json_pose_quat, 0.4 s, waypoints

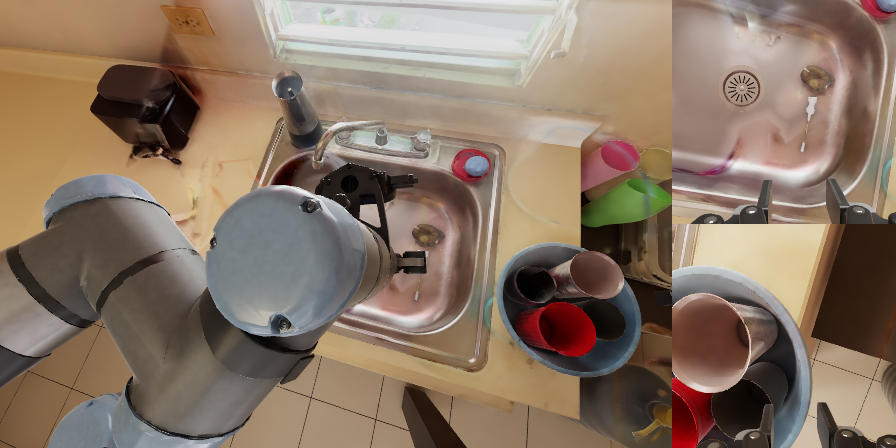R 429 -518 294, -7 24 -97, 28 -93 -25, 33. L 357 -59 386, 22 -14 -97, 21 -96 18, 40. Camera 268 -69 823, 29 20 -94, 25 -96 -12
{"right": {"position": [0.429, -0.518, 0.294], "rotation": [0.126, -0.981, -0.144, 0.019], "gripper": 0.033}, "left": {"position": [0.357, -0.059, 0.386], "rotation": [0.082, 0.985, 0.113, 0.102], "gripper": 0.040}}

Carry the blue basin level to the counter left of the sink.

{"right": {"position": [0.439, -0.528, 0.289], "rotation": [0.127, -0.976, -0.174, 0.023], "gripper": 0.032}, "left": {"position": [0.350, -0.217, 0.318], "rotation": [0.112, 0.981, 0.153, 0.045], "gripper": 0.032}}
